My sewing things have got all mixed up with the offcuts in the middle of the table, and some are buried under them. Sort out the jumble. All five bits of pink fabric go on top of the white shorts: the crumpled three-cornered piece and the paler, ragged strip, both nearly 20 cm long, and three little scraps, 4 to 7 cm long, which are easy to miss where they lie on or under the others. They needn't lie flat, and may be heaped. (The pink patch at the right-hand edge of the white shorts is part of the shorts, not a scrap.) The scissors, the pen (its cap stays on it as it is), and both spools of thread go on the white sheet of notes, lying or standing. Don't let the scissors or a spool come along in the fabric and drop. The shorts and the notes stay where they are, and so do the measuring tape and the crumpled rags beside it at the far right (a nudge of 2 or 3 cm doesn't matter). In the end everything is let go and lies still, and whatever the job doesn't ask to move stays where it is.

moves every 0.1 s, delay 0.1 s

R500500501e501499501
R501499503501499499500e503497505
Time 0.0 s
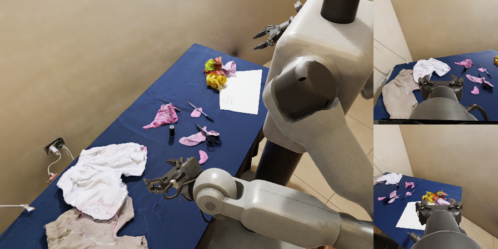C549 R577683530419558511514501599090e668664440 L477685363443559557571501571089e602639291

R503498506502498497500e507494511
R505497510503497495500e512491517
R506496513504497494500e515487522
R506494516505496493500e517483527
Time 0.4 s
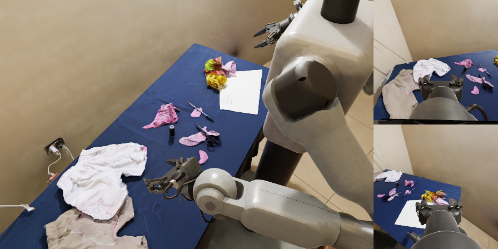C549 R578682534422562511511497599090e671660446 L477685363443559557571501571089e602639291

R506493518505494491500e519479533
R505490522506493490500e519474540
R503488523507493489500e518470543
R500486524508492489500e517465546
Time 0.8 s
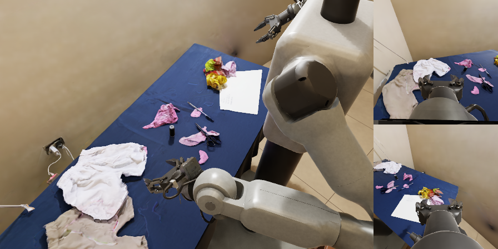C549 R580679541429570510502488599090e678651460 L477685363443559557571501571089e602639291

R495485524508490488500e514460550
R491484524509489487500e509456554
R485482523509488487500e503453556
R480482521509487487500e496449557
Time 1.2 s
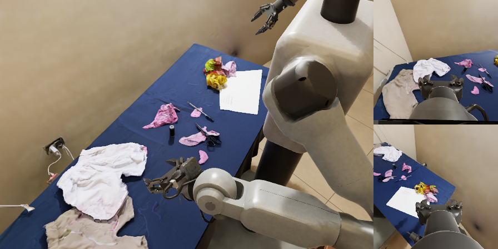C549 R577673550440580509485478597090e681635479 L477685363443559557571501571089e602639291

R474482519509487486500e489446558
R467484514510486486500e480445558
R459485509510484486500e471445557
R454489503509483486500e462445555
